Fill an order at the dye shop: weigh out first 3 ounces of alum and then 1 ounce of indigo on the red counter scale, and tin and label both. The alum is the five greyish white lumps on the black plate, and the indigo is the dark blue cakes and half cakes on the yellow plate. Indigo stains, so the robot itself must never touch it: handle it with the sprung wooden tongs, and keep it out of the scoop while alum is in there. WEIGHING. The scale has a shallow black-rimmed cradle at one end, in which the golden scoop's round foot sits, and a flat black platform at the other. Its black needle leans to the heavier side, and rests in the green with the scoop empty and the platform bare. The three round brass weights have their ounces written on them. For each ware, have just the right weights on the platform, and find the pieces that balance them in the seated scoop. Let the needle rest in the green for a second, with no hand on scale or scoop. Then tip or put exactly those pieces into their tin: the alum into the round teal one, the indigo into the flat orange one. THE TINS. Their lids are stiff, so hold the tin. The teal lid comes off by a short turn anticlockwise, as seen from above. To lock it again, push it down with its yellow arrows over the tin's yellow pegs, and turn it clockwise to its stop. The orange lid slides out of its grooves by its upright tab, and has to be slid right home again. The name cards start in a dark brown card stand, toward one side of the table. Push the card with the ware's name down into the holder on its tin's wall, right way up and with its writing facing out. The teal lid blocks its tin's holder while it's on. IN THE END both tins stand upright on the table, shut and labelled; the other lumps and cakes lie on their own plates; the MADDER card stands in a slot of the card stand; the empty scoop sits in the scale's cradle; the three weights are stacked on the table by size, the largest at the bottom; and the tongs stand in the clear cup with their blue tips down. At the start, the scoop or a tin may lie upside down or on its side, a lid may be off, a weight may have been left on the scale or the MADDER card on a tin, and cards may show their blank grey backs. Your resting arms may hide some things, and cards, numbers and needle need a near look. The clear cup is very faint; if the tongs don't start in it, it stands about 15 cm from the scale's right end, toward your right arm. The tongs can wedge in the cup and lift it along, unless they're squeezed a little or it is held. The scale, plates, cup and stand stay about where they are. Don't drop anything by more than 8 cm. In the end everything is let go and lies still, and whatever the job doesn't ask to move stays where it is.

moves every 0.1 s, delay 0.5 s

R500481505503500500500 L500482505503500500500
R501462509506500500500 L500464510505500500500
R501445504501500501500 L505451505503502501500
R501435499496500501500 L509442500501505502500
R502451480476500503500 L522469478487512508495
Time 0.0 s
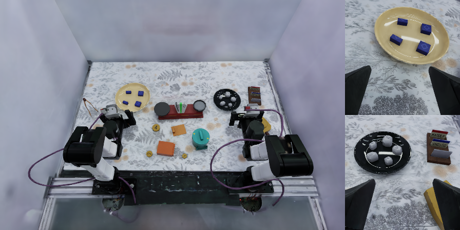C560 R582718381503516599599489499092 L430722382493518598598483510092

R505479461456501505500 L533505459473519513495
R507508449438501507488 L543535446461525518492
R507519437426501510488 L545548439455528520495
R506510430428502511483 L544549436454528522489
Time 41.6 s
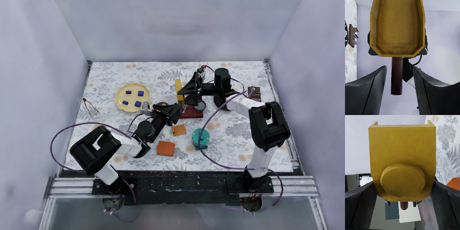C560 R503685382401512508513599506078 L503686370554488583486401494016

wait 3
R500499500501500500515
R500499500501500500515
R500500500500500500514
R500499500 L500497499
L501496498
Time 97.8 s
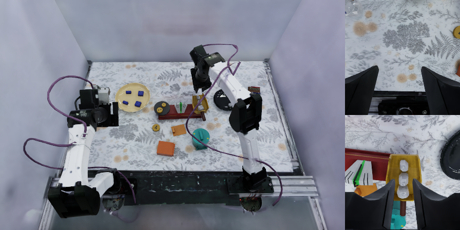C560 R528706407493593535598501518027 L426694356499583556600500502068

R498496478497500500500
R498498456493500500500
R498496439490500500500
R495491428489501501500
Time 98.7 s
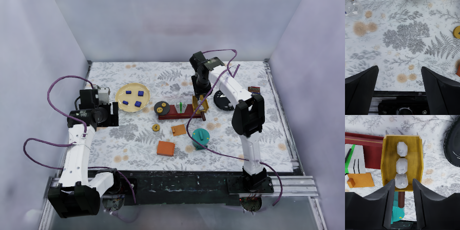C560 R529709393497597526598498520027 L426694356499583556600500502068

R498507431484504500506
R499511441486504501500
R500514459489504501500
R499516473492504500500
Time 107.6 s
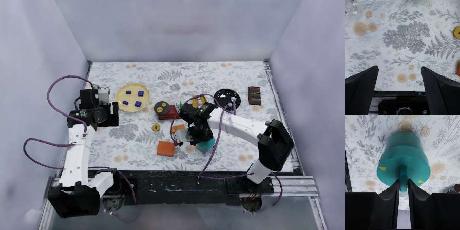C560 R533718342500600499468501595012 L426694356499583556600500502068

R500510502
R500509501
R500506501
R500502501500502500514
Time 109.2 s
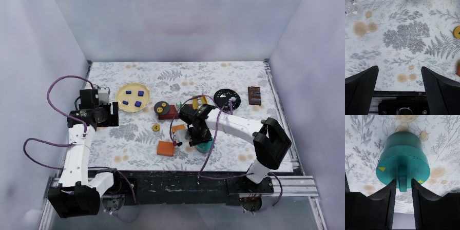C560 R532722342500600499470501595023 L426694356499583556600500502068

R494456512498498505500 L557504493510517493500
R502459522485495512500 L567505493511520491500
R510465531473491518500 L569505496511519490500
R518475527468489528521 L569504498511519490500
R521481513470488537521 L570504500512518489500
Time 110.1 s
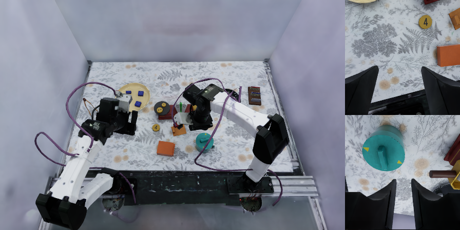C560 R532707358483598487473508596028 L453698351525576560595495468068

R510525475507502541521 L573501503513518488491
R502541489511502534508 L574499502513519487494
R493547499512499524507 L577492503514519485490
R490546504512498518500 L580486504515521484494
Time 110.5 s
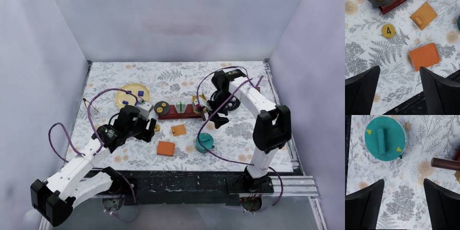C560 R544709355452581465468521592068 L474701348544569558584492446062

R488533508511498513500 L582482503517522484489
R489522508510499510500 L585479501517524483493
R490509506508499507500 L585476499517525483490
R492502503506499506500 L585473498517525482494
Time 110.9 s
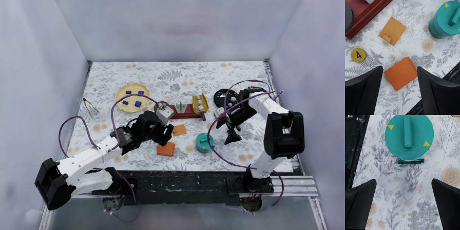C560 R551721345428562468470514594089 L495705346559561552570491429053

R493498501504499505500 L572478499516522483493
R493497498502499505500 L560485498514519484500
R493496496501499505500 L536497497510514489500
R494496495500499505500 L520504495507510493500
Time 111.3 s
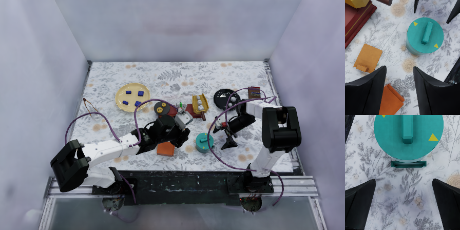C560 R549731347425559471468505595090 L516709345573553543554494416041

R495496496500499504500 L511497496505507494500
R496497497500499503500 L507495496504505495500
R498497497 L504496496503504496500
R499498497 L503498497502504497500
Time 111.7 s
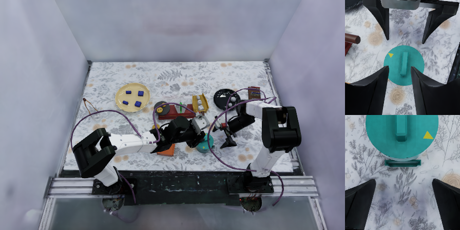C560 R549732348424559473468502595090 L533711345583544533538497408035

R500499497 L503500496502504498500
R500499497 L503500496502504498500
R500500498 L502500496501503498500
L501500498
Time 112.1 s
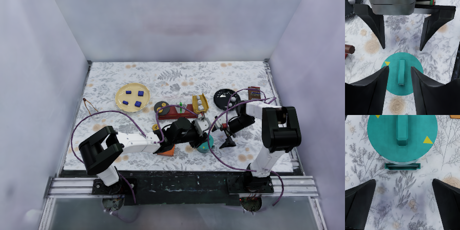C560 R548731348422557474468500595090 L535711345586540532536499407035

hold
hold
hold
hold
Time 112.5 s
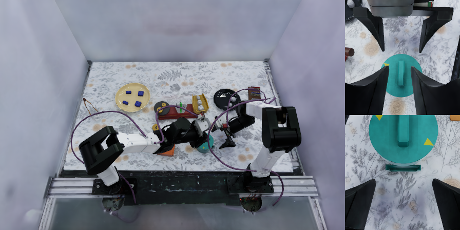C560 R548731347422556473468501595090 L535711344587538531534500406035

hold
R497502499 L499507501
R494504499501501500500 L498513502
R491507498 L497519501
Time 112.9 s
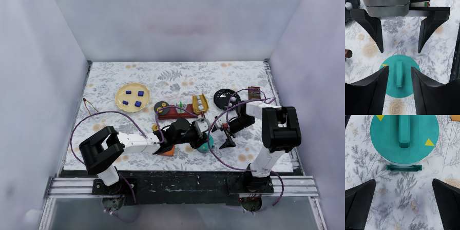C560 R548731347422556473468501595090 L536711344588537530532500405035

R489508500 L498521500
R488507504503502500500 L499515501
R488506507504502501500 L501509502
R490505507504503501500 L502501502
R491504507504503501500 L502498502
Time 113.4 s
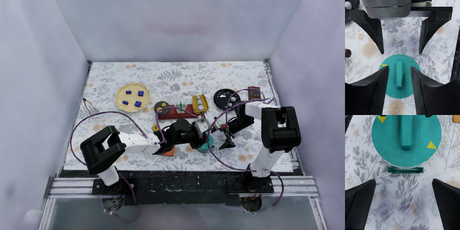C560 R546732345422556471466503594090 L535714344588538530532499405035

R493502508504503501500 L501497502
R495499509505502501500 L500498501
R497498509505502502500
R498497508505502502500
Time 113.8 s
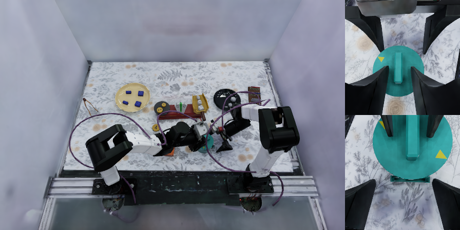C560 R543735343423556470466504594090 L535719343587539529532499405035

R498497507504502502500
R498497507504502501500
R498497507503501501460 L500499501500500501465
R499498505502501501460 L500500501500500501465
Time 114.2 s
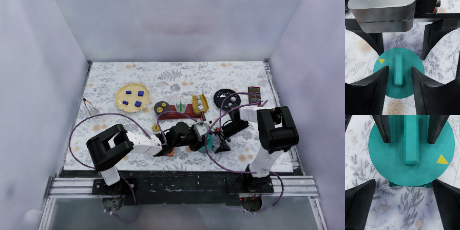C560 R542736344423557470467504594090 L535718344588538530532499405035

R500500502501500501460 L500499501500500501477
R500500501500500500460 L500500501500500501489
R500500501500500500460 L500500501500500501489
R500500501500500500460 L500499501500500501489
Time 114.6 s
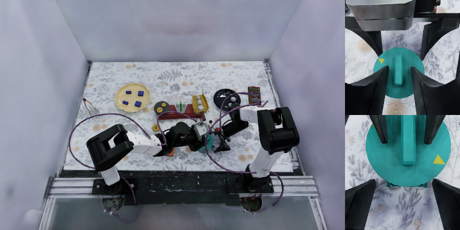C560 R542735345422557473468501595081 L535719344588538530532499405023

R500501501
R500502500
hold
hold
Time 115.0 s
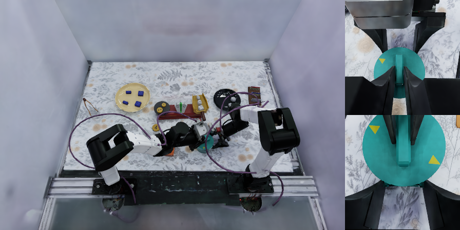C560 R542735345422557473468501595057 L535719344588538530532500405012

hold
hold
hold
hold
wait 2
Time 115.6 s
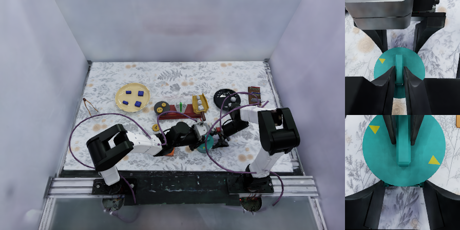C560 R542735345422557473468500595057 L535719344588538529532500405012

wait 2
L500499500500494499490
L501498499500489499490
L503494501500481498490
L504491504500473497490
L503492505499469497490
L502493506498467497490
L502493506498467496490
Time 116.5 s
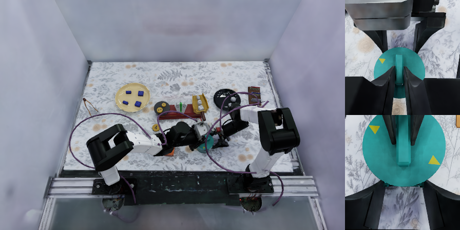C560 R542735345422557473468501595057 L535719344587539530533500405012

L502494506499467495490
R501502500 L499498505499472495490
R501502500 L497501503499477496490
R501502500 L497501503499484496490
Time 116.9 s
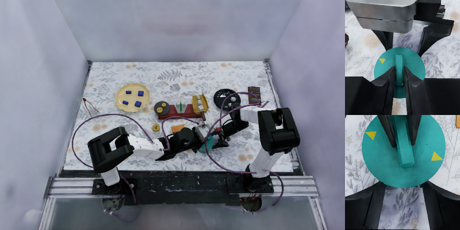C560 R542735345422556473468500595057 L536718344577540550553502415012

R502501500 L498501502499489496490
R502501500 L499501501499492496490
R502501500 L500501501500493497490
R502501500 L500501501500494497490
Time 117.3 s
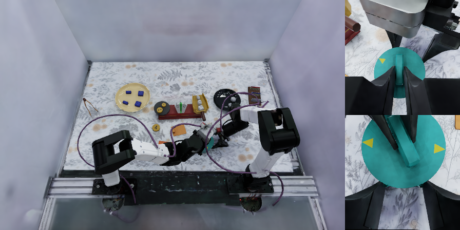C560 R541735345421556474468500595057 L535718344563541566571504430012

R502501500 L500501501500494497490
R502501500 L499501501500495498490
R502501500 L499501501500496498490
R502501500 L499501501500497498490
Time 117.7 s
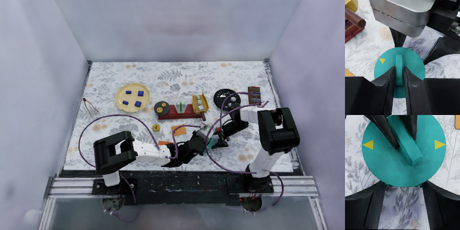C560 R541735345421555474468500595057 L535718345560540569575502434012

R502501500 L500501502500498498490
R502501500
R502501500
R502501500
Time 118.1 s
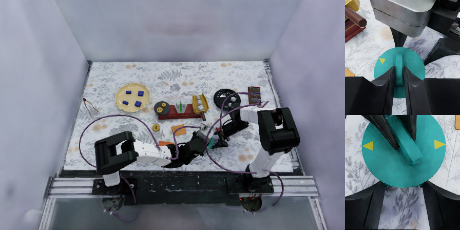C560 R541735345421555474468499595057 L535718344558540571577502436012

R502501500
R502501500 L502497500
R502501500 L503493501500501497490
R502501500 L504489501500501497490
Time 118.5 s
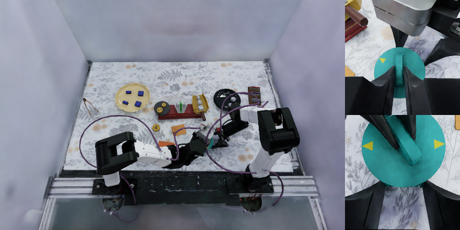C560 R541735345421555473468499595057 L535718344557539572578502437012

R502501500 L505486502500501496490
R502501500 L505483502500502496490
R502501500 L506479502500502496490
R502501500 L506477502500502496490
R502501500 L506474502500503496490
R502501500 L505470502500503495490
R502501501 L503472501500504496490
R502501500 L501475501500504497490
R502501501 L500476500501504497490
L500476500501504497490
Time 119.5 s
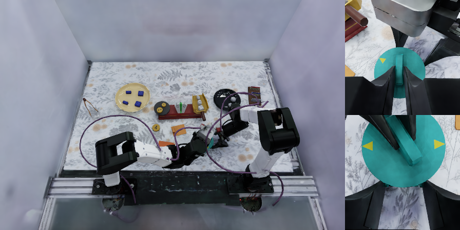C560 R541735345421555473468500595057 L535718344557540572578503437012

L500476501502504498490
L500476501502504498490
L501476501502504498490
L501476501502504498490
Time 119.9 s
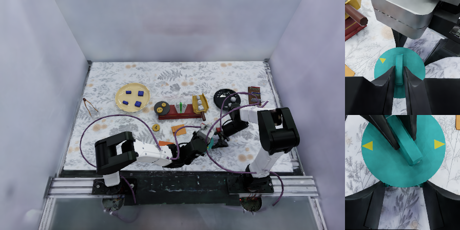C560 R541735345421555473468500595057 L535718344557541571578501437012

L501477501503504498490
L501480501503503498490
L502488501503502499490
L502501501
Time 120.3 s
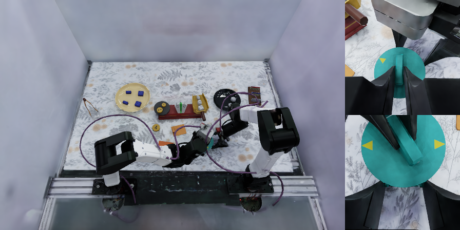C560 R541735345422556473467500594057 L535718344557542571578501437012

L501511500500501503490
L501512500499501503490
L501512499
L501511499
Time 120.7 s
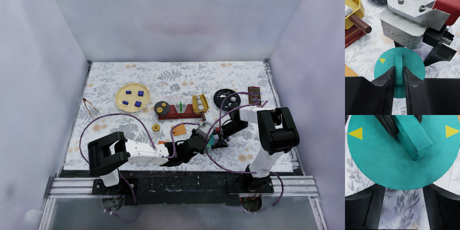C560 R541735344422556472468502595057 L535710344560537571577498436012

L501508499
L500503499
hold
hold
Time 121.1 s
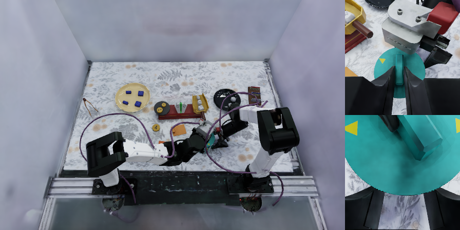C560 R541735344422556472468502595057 L535710345560538570576500435012

hold
R500501501501500500535
R500501501501500500535
R500500501501500500533
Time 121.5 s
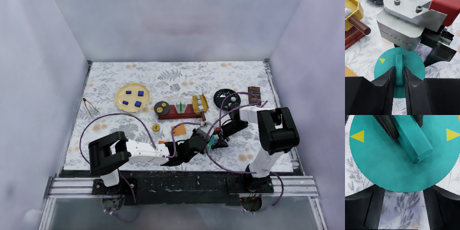C560 R541735345422556472468501595057 L535712344560539570576501435012

R495495498499501504500
R493493497498501505500
R493492497498501505500
R493493497498501505500
R493493497498500505500
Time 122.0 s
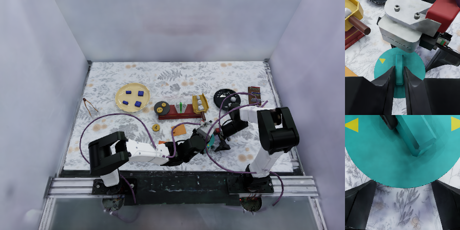C560 R543737346425560473467501594091 L535712344560539570576501435012

R494494497499500504500
R496496497
R498497497
R500498498
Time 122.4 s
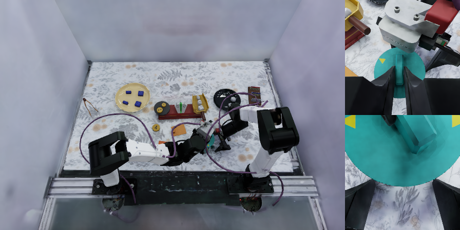C560 R543737346424559473467501595091 L535712344560539570576501435012

R501499498
R501500498
hold
hold
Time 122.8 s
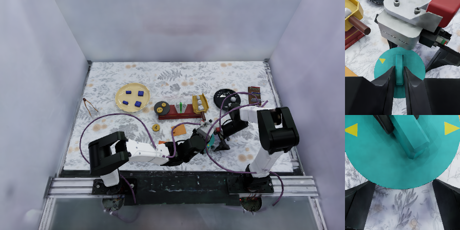C560 R541736346422556474468500595091 L535712344560539570576501435012

hold
hold
hold
hold
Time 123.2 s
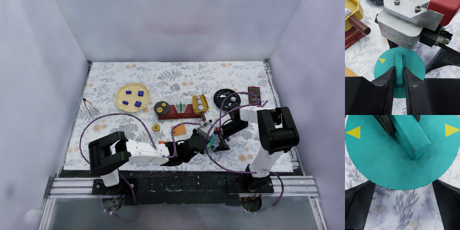C560 R541736345422556473468501595091 L535712344560539570576501435012

hold
R506494508502500500500 L503481502501500497490
R511488516504501500500 L506462503502499494490
R517483518504501500500 L481467507501492496490
R522480520504500499500 L456476512500484498490
R530479524501507496500 L433488518499476501490
R538480527497513492500 L419502522498471504490
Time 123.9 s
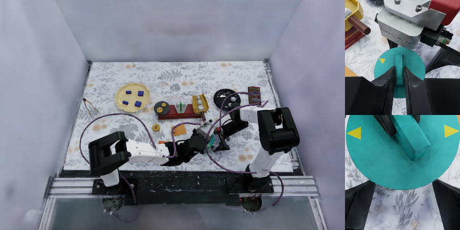C560 R541735345422556473468501595091 L535712344560539570576501435012

R546483536492525488500 L417508523498468506490
R551485544488534484500 L417508522498468505490
R553488548484541482500 L416506522498468505490
R555490552483545481500 L415505521498467505490
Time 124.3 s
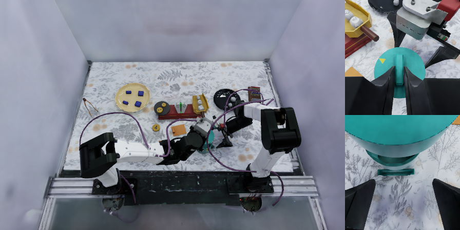C560 R546730350420556477472498596091 L528701346556535575581496441012

R557492556483548480496 L414505521498467505490
R559494559483550480496 L415506518498468506490
R560495560483551480493 L414508517497469507490
R561497560482552480495 L414507516497469507490
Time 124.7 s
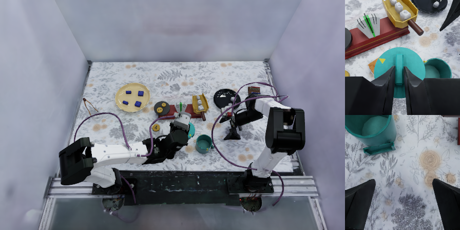C560 R559725361422562494498508600091 L505700352534536587594495466012

R562499559482553480492 L415506515497469507490
R563498559483553480495 L415507513497469508490
R564497558484554480492 L418501514497470506490
R565497556484555479494 L421494516498471505490
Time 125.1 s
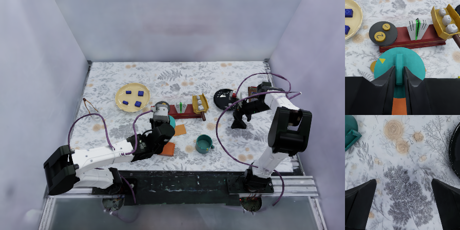C560 R573721376436575515542519589087 L482697359507536593600493495012

R564498551483555480491 L424492516498472504490
R563499546483554480494 L427491516499473504490
R556505536485548482493 L439494514498477504490
R550512526486543484500 L449498513497482504490
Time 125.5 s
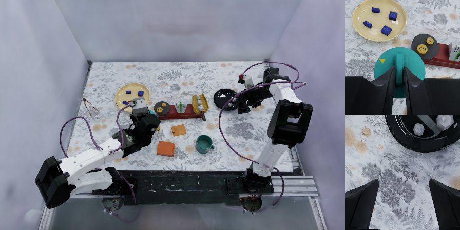C560 R587719393459587526579520558078 L458695365478537590596493526012

R535521507487531488500 L468510508495489505490
R524527496488521492500 L480521504493494506490
R516521491491513494500 L493519502494499505490
R513513496495509495500 L497517501494500504490
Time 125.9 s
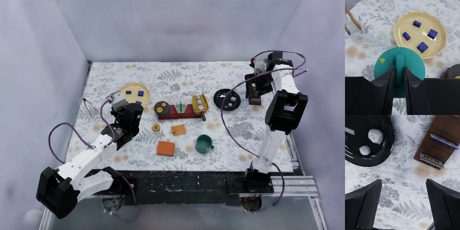C560 R602717411486595527598511515069 L433693370451537579583492555012

R513511500498507495500 L498513500494501504490
R513511502499505495500 L499509501495501504490
R513511503499505495500 L499509501495501504490
R513510504499504495500 L499509501495501504490
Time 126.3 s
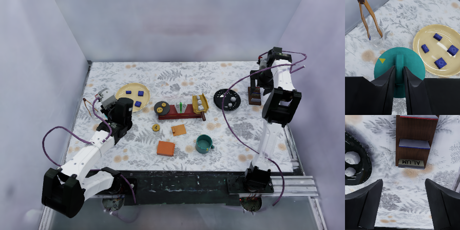C560 R607722412496598517600506493067 L425695371442537573577495564012

R511509503499504495500 L499508500496500503490
R509507504500503497500 L499506499497500502490
R505501505502501498500 L499503499
R503496506503500499500 L499502499
